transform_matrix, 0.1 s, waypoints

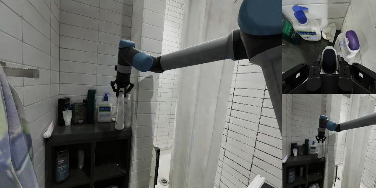R 662 260 501, 45 -12 -89, -25 -97 1, 30. Camera 22 507 576, 85 -52 -9, -51 -86 8
matrix: 0.860 -0.247 0.446 0.662 -0.217 -0.969 -0.120 0.260 0.462 0.007 -0.887 0.501; gripper: 0.030

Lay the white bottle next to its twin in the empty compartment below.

matrix: 0.855 -0.240 0.459 0.662 -0.211 -0.971 -0.113 0.260 0.473 0.000 -0.881 0.507; gripper: 0.000
